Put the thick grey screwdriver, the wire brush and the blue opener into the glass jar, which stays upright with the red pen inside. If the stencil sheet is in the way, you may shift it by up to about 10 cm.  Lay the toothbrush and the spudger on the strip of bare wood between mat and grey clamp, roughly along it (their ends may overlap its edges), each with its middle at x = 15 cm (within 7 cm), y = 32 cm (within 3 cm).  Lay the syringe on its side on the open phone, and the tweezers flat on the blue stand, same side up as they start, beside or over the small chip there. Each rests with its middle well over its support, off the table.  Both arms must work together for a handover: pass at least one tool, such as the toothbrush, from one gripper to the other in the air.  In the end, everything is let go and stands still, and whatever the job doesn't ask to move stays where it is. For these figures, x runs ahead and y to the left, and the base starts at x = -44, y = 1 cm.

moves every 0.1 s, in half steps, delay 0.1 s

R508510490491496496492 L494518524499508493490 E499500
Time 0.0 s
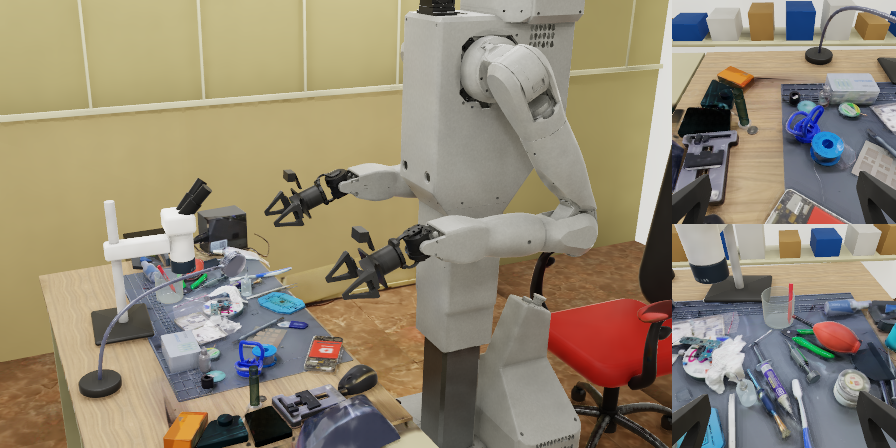C519 R455673756413536466464501593089e604660810 L500672641414535463461501592089e645661708 E500560

R513514479479492493492 L487536553500516485489
R514518478477490493495 L484540563501518483494
R515516480477492493491e501498513 L484542558500518485490
R515510474475490492491e498498516 L484542558500518485489
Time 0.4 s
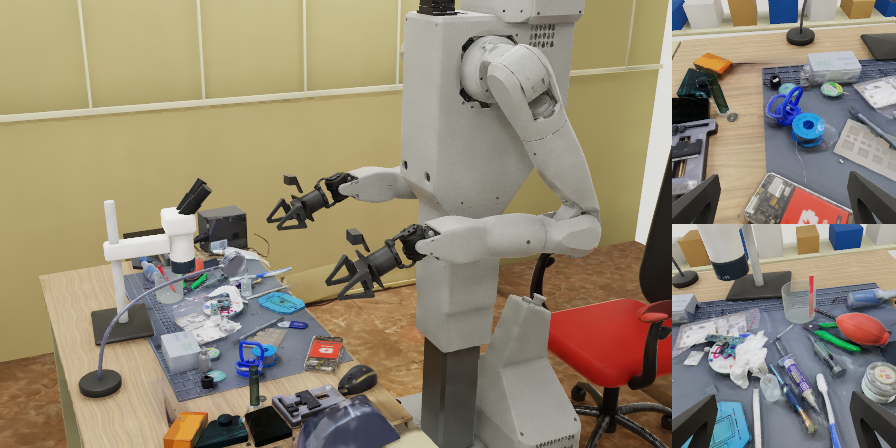C519 R457676752417536457459514590079e605660810 L498677649414542470469504595076e646661705 E500560

R515506474480488491495 L485542557501518483494
R513506475482488492493 L481540555500518485500
R512504470478488491493 L479540556500520485500
R511504474480490490495 L482538553500520485500
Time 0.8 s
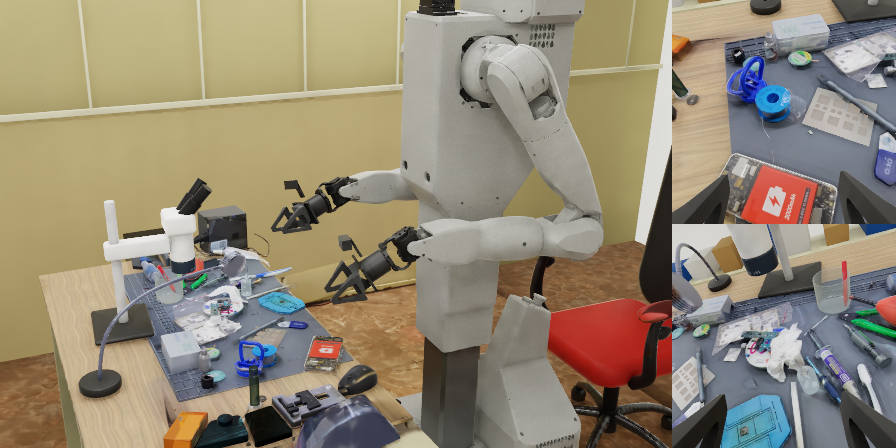C519 R461678746424534444453531583067e605660812 L496686660417552481482506598066e646662701 E500560

R510502476480490490492e490504509 L480538552499520487480
R512500472479488489492e486504512 L479540554499520487480
R508502475482488490500 L480540552501520487489
R506500474482488490493 L477538549501520487500
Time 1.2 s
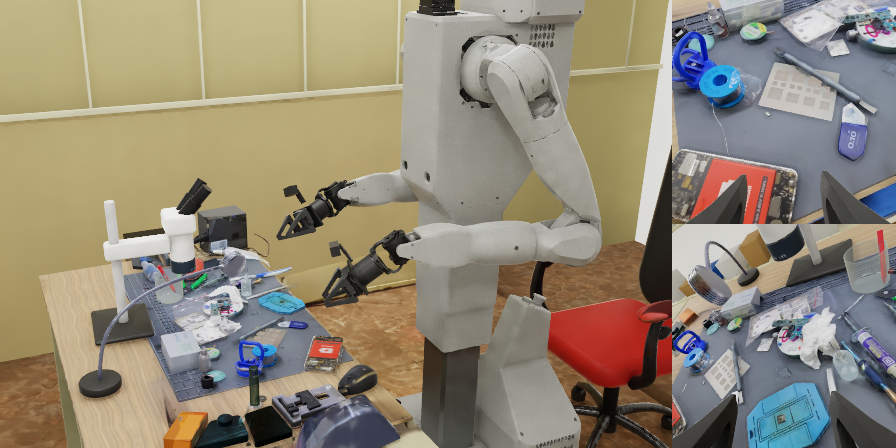C519 R465681741432533434451546574056e604660813 L493694671421561493496506600045e643663695 E500560

R508498471480488490493 L475542550499522487500
R507498473483490489500 L475540548498520488500
R509498473483488489500 L470542541500518489500
R511498470481486488500e480508502 L466548540500518489500
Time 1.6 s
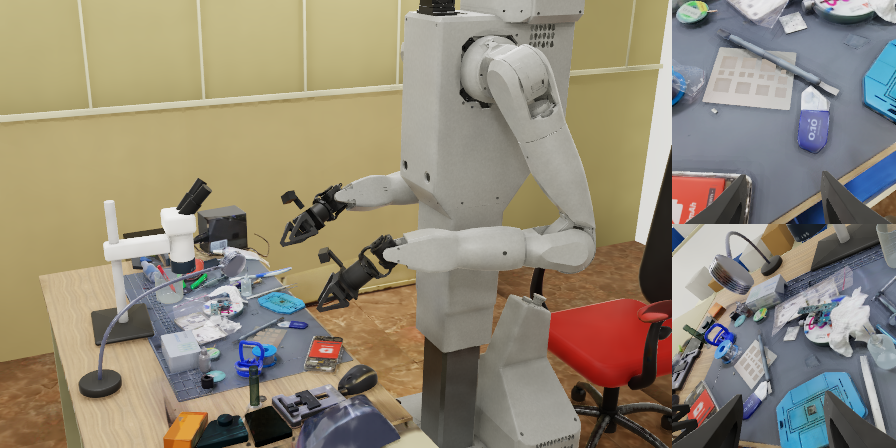C519 R467682735441531425450559563049e602661812 L490703681426567504510505599045e638665689 E500560

R507498473483488489500 L464544535499516493500
R509500469483486484500 L476520516497508497500
R512498462478482480500 L490506504
R513498458477480477483 L495498502
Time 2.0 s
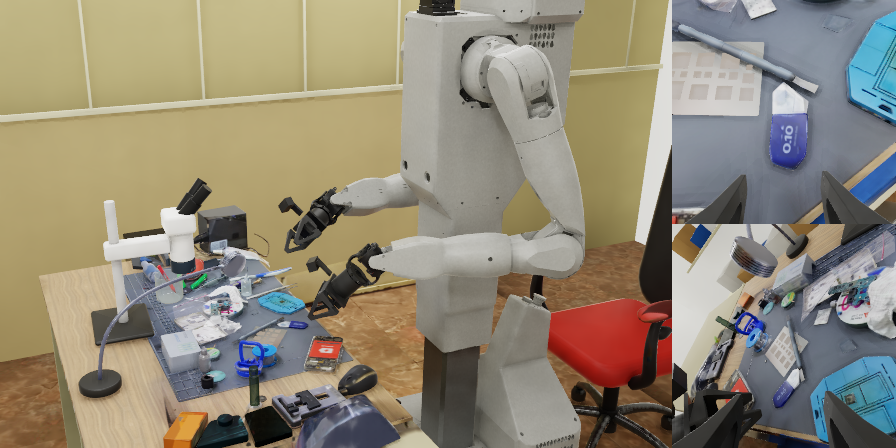C519 R471683729453527416452572550049e598662812 L485710686430571509518505598045e632667685 E500560

R514498456477482477483 L497500503
R512496455479482478490e459512511 L498500504
R513496453480482476500e451510519 L498500504
R511500459486480477500 L498500504
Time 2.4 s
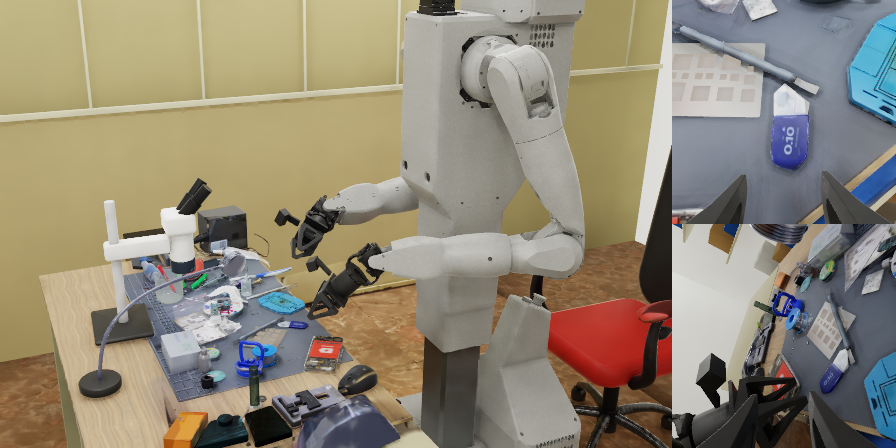C519 R476684719471519406461587530031e592664811 L485710686430571509518505598045e631667685 E500560

R499502467488484478500 Le499502513
R497496471489490485500e456508518 Le499502513
R497492471491494490500e457504530
R498496480496494494500
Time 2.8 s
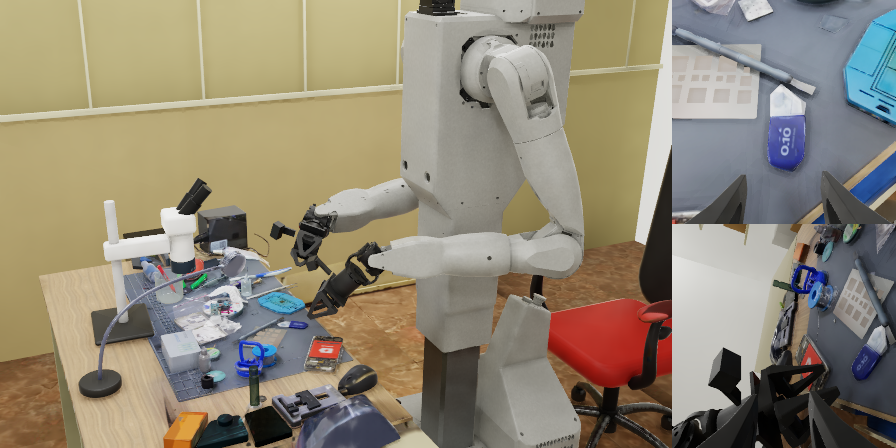C519 R479685712484515402473594519031e584666812 L485710687430571510519505598045e631667686 E500560

R486500492499496497500
R491498485497498497500e463500526
R495492481495498496500e459498535
R496496490499496497500
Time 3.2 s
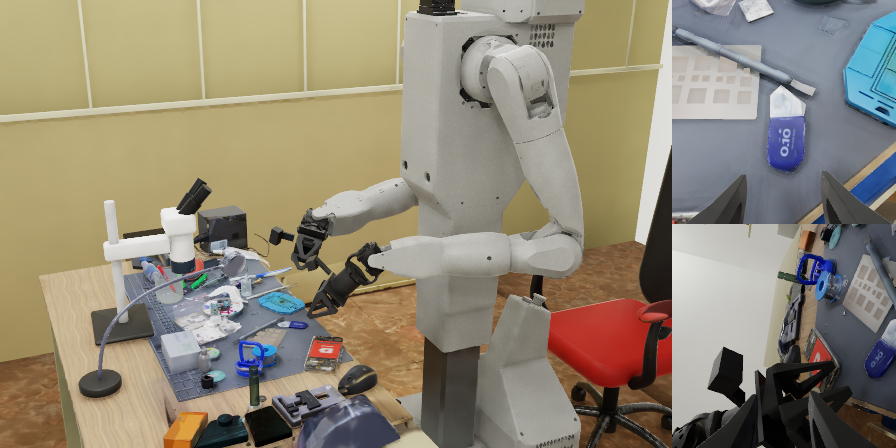C519 R480686708488513402477596516031e579666816 L484710687430571510519505598045e631667686 E500560

R484498498499498497500
R490494487e461498527
R495492487e467496527
R494496500
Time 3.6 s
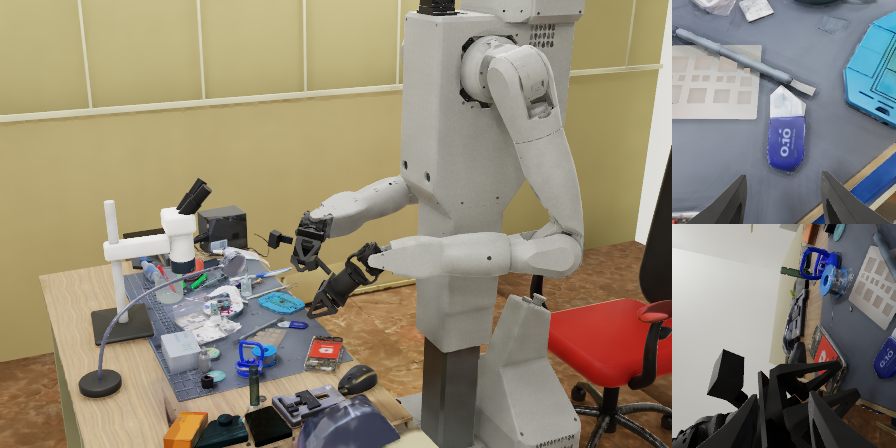C519 R480686705491513401480597514031e574666820 L484710687430571510519505598045e631667686 E500560

R481492509
R491490501
R494492498
R496496498
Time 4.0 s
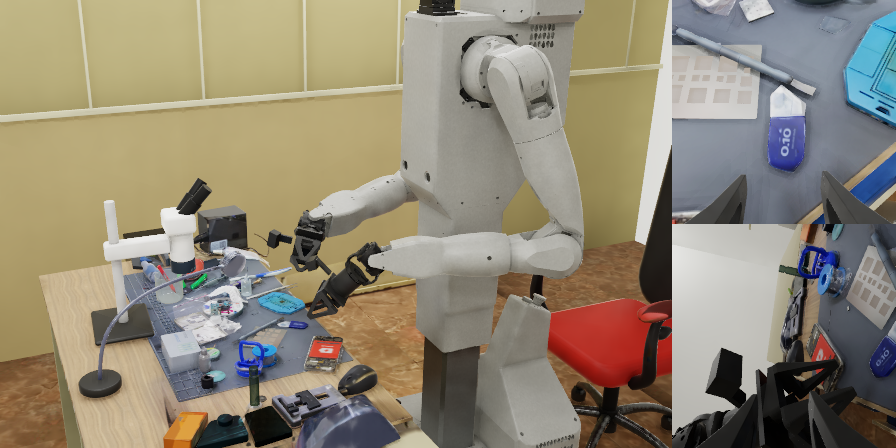C519 R479686707491514401479596516031e571666823 L484710687430571510519505598045e631667686 E500560

R496496498
hold
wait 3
L485518505
L471534507502502501500
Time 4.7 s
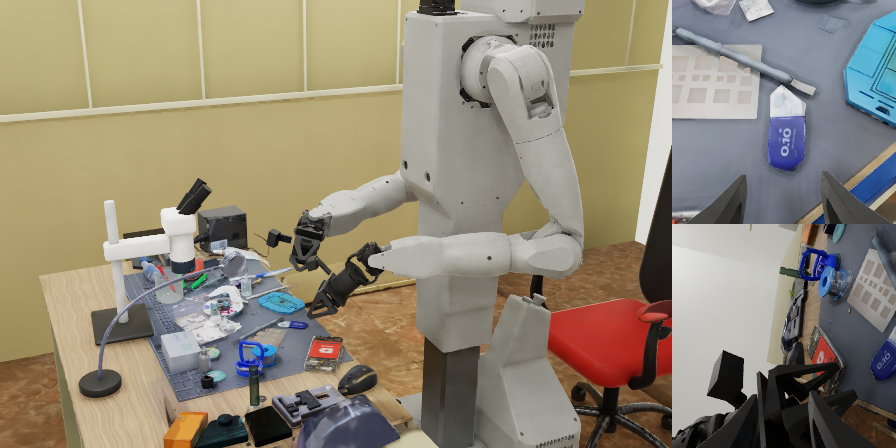C519 R478686707490514401478596515031e571666823 L484710687430571510519505598045e631667687 E500560

L464540509
L460530507
L469520507
L476512505
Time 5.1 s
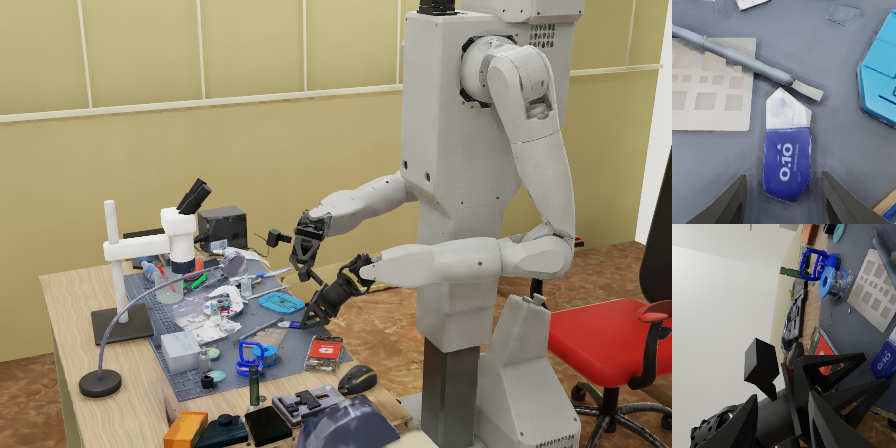C519 R478686707490513401478596515031e571666823 L479718688430571511519504598045e626668687 E500560

L487508501
L490504502
L497504503498502499495
L499504502498502499495
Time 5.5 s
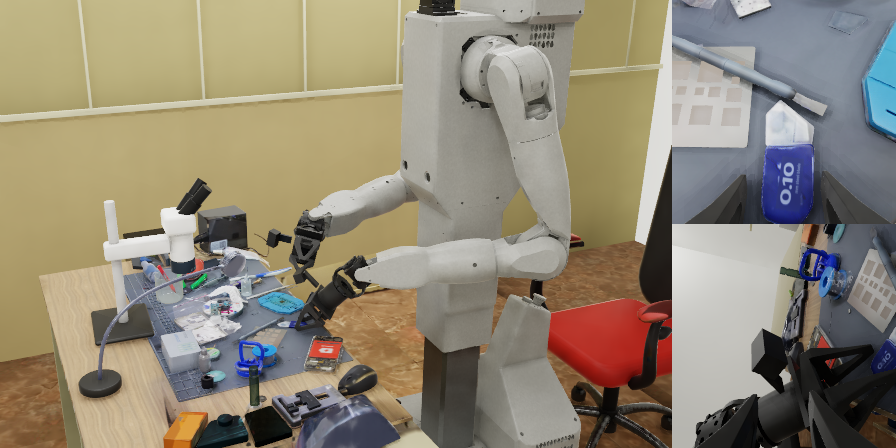C519 R478686707490513401478596515031e571666823 L477718688430570511519504598044e623669688 E500560

L499504502500500500490
L499502502500500500490
L500504500501500498490
L501504503501502498490
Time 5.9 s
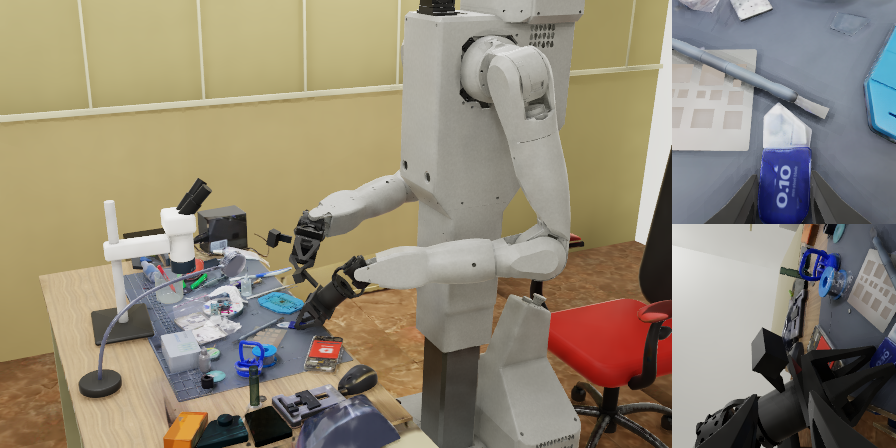C519 R478686707490513401478596515031e571666823 L476718688429570510519505598031e623669688 E500560

L500504504501502498490
L501502503500500500495
L502502501500500500495
L522472499502502501495
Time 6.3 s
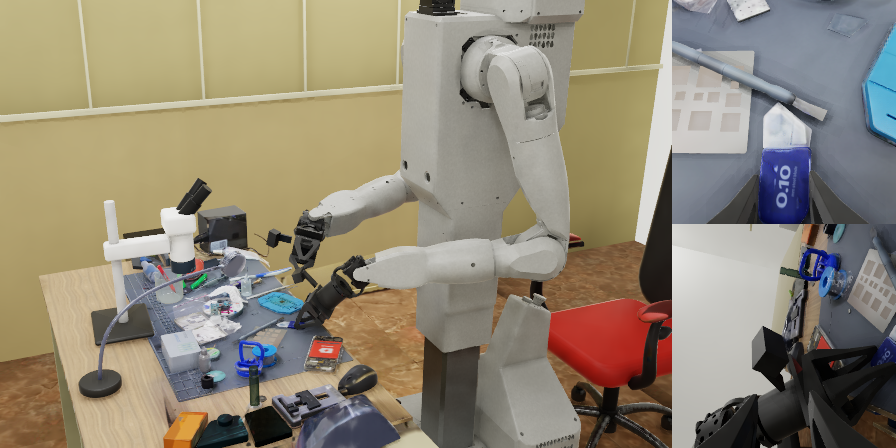C519 R478686707490513401478596515031e571666823 L476718688430570511520505598030e623669687 E500560

L541442495501506503505
L542424494504518512500
L532424492506528518500
L520424484506532522500
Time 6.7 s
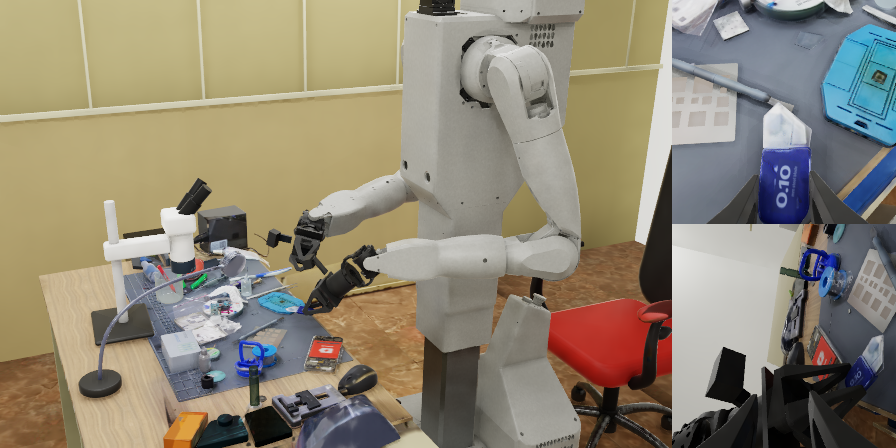C519 R478686707490513401478596515031e571666823 L482708691429567521529501596030e629667682 E500560

L510422482503530523500
L501416492505530524500e510486441
L498416495505530524500e500488448
L492444492502516516500
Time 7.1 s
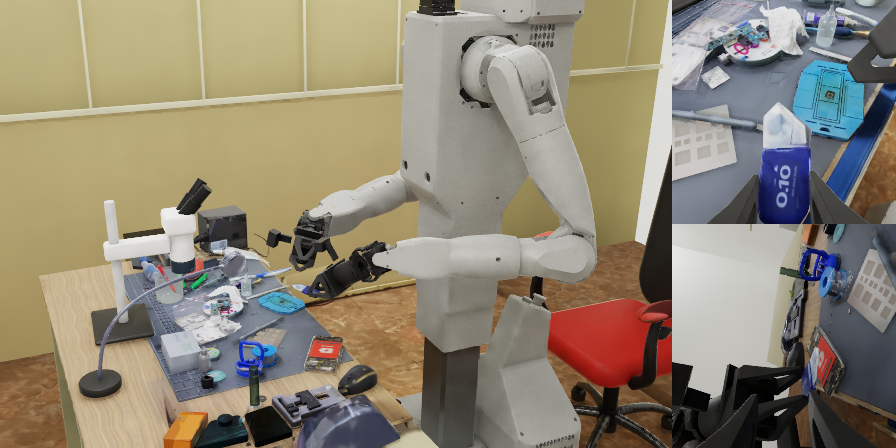C519 R478686707490513401478596515031e571666823 L485694690427555541550502587030e634663669 E500560

L495476491499504508500
L496494494
L499496497
L499496497
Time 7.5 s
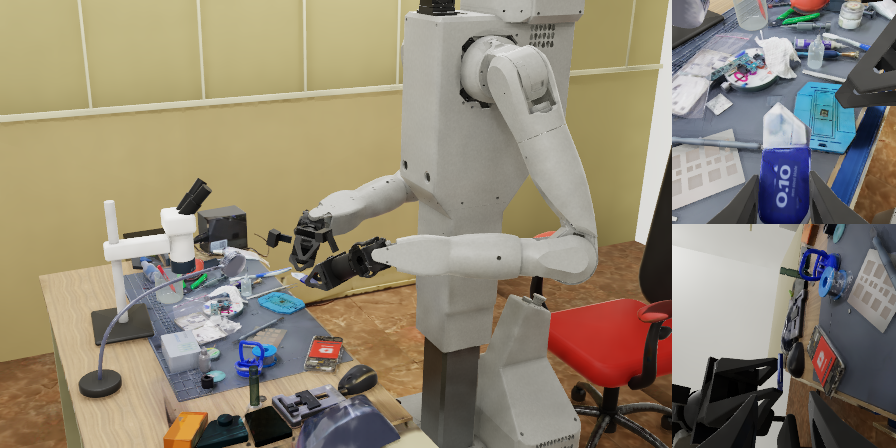C519 R478686707490513401478596515031e571666823 L484689690426551545554504584030e633663665 E500560

L498494499
L498496499
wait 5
R499502476498502499500
R499504456
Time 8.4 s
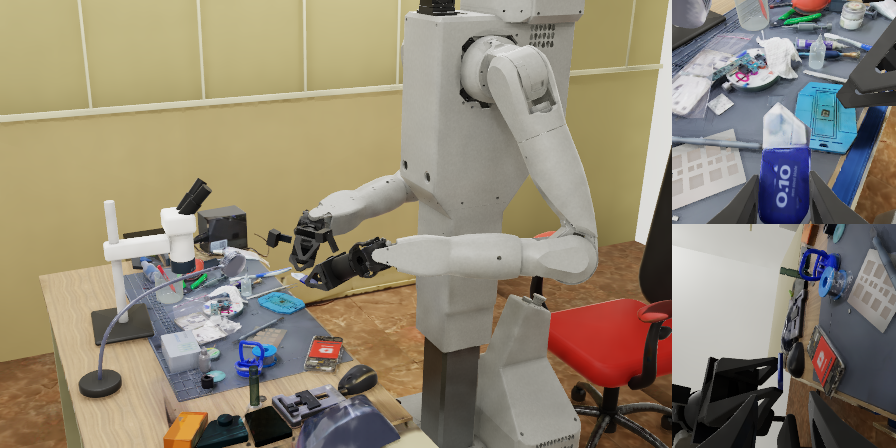C519 R478686706490513401478596515031e571666822 L484689689426550545554504584030e633663665 E500560

R499502450498504499500e476504490
R497502460e468502504
R495506476
R483508489
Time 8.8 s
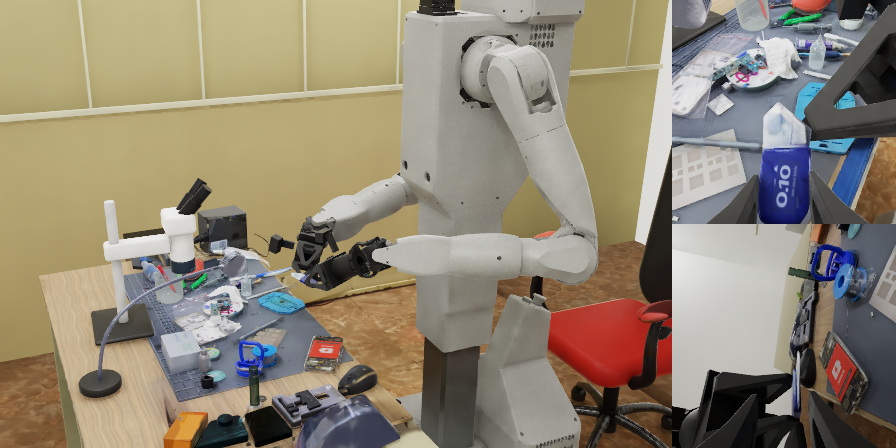C519 R480685696489511401479597513031e568667819 L484689689426550545554504584030e633663665 E500560

R494506484
R498506484e475498509
R502506486e474496515
R499504491
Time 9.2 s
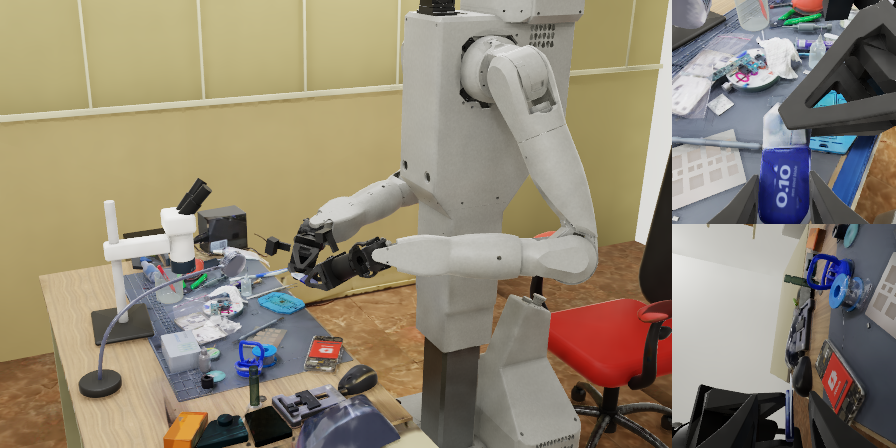C519 R478686693488511401479597513031e565667818 L484689689426550545554505584030e633663665 E500560

R487506499
R494506493
R498504495
R500504496e484496513
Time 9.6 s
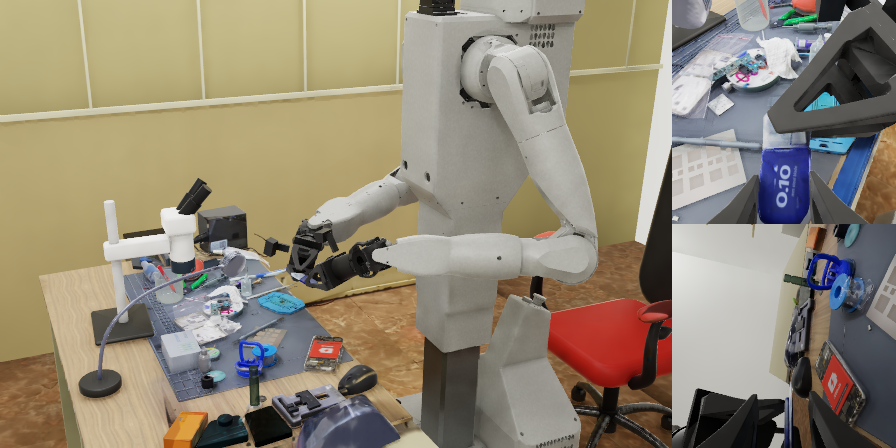C519 R477686692488512401479597514031e562667819 L484689689426550545554505584030e633663665 E500560

R501506498500500500495e484496513
R500504500502498501495
R492504508502500501490
R498504506502500501490
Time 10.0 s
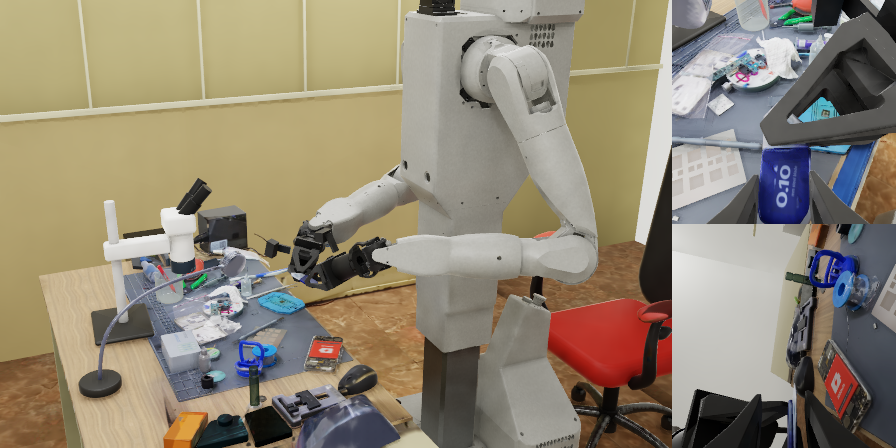C519 R478686690488511401479597514025e561667820 L484689689426550545554505584030e633663665 E500560

R502504501500500500490
R502504501501500498491
R502502501501500498493
R500500500500500500495
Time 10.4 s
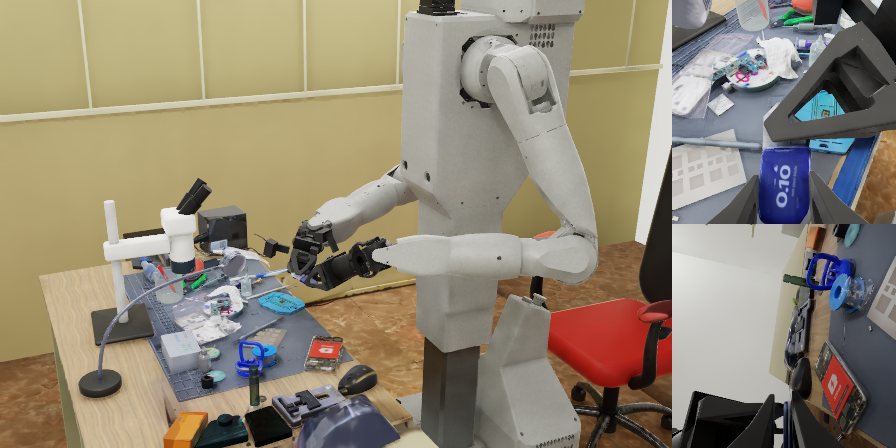C519 R477687691487512402479597515008e560667820 L484689689426550545554505584030e633663665 E500560

R501498498500500500495
hold
hold
hold
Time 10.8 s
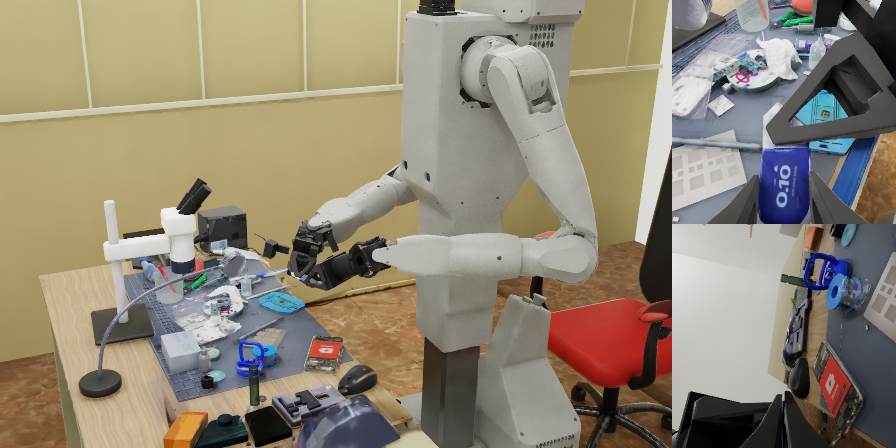C519 R477687691487513402479597515002e560667820 L484689689426550545554505584030e633663665 E500560

hold
R500500500500500500505
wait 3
L500500500500500500517
L500500500500500500517
L500500500500500500512
hold
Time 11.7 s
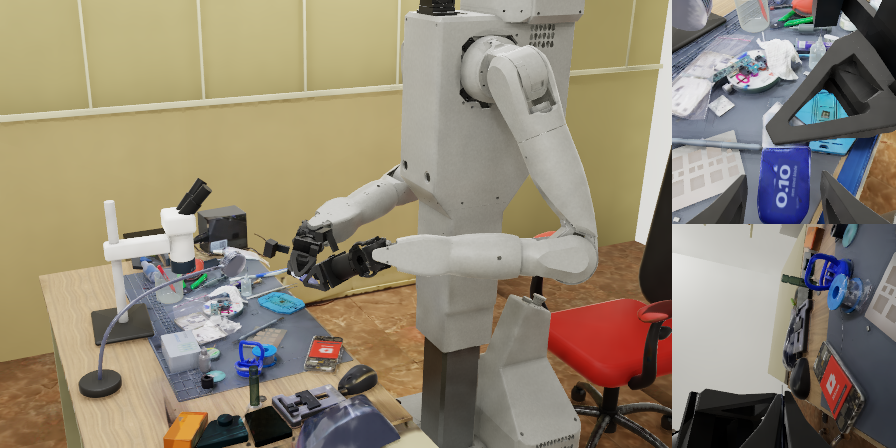C519 R477687691487513402479597515002e560667820 L484689689426550545554505584045e633663665 E500560

hold
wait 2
L521486485501498498500
L543472470
L553468466501496498500
